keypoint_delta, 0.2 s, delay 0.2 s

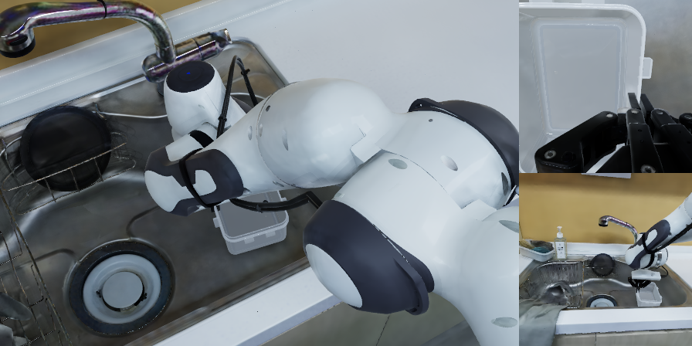R -84 981 639, 4 100 3, -95 5 -30, 5. Camera 1153, 0 81 59, 100 0 0

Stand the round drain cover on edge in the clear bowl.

R500483500549499513450503483
